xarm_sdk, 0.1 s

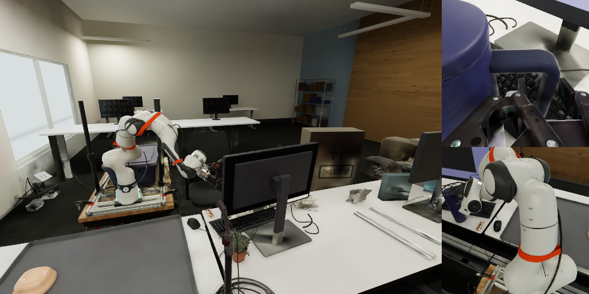R 371 651 195, 54 71 -46, 80 -60 1, 39. Camera 1455 274 813, -92 26 -28, 27 96 0
arm.set_servo_cartesian([371.1, 650.6, 195.2, 179.0, -62.9, 53.9])
arm.set_gripper_position(390)

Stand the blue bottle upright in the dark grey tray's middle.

arm.set_servo_cartesian([371.1, 645.4, 196.5, 179.2, -62.7, 53.0])
arm.set_gripper_position(387)
